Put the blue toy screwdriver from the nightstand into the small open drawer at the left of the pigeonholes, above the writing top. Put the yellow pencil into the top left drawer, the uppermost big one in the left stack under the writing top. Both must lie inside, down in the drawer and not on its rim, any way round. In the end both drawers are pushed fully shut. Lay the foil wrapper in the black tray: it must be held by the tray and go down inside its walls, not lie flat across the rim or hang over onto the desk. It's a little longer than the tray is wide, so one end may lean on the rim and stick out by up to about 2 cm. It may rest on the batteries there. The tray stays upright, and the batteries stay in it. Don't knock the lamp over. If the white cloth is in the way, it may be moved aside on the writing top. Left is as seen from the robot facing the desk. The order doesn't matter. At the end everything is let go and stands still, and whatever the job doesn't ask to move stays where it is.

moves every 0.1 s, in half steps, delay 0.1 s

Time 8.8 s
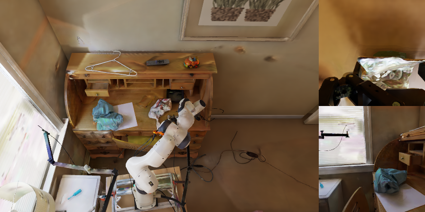C556 R554915492456589510504512401083e529798396

R499496497
R499496497
R499496497
R499496497
R499496497
R499498497
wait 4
R497500496500502500460
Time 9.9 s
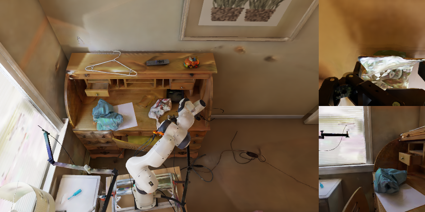C556 R554915492456589510504512401083e529797396

R499500497500502500460
R498500499500502500460
R500500500500502500460
R499500502500502500460
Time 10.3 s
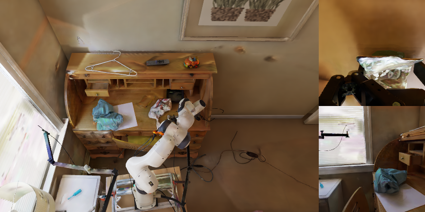C556 R553915492456589509504512401073e529797396

R501500503500502500460
hold
hold
hold
